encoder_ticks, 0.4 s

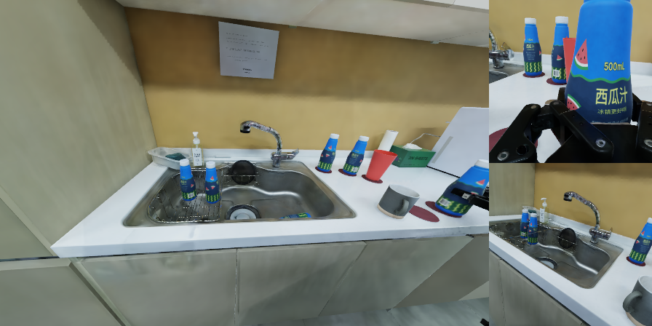R joints -77 43 6 -103 88 94 34, 453 -498 100, 95 30 0, 30 -95 2, 70. Camera 122 382 379, 89 -13 -43, -12 -99 5
1176,2536,2121,875,3046,3120,2431,70

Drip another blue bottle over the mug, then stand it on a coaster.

1183,2563,2120,910,3044,3111,2454,30
